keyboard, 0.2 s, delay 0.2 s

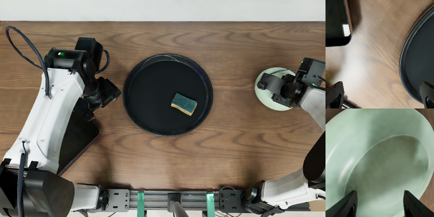R 446 724 327, 23 86 45, 36 -51 78, 45. L -188 609 218, 1 100 -2, 71 1 71, 76. Camera 787, 0 94 33, 100 0 0

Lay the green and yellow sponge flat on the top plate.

R> r29 w1
